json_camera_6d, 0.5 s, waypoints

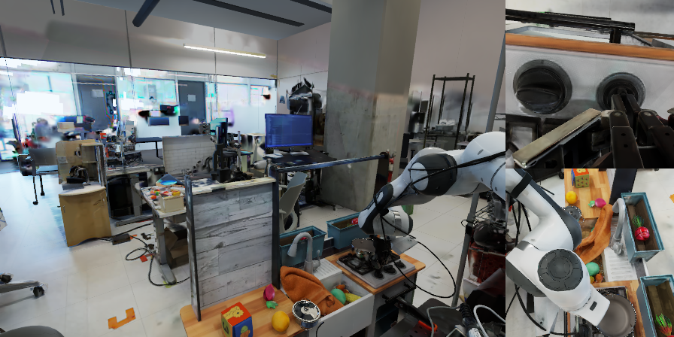R 554 446 1109, 0 97 25, -82 14 -56, 9. Camera 886, 0 -97 -22
{"arm": {"position": [0.554, 0.446, 1.109], "rotation": [0.576, 0.204, -0.792, -0.818, 0.142, -0.558], "gripper": 0.009}}

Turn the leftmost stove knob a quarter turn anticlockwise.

{"arm": {"position": [0.554, 0.446, 1.109], "rotation": [0.569, 0.202, -0.797, -0.822, 0.136, -0.553], "gripper": 0.036}}
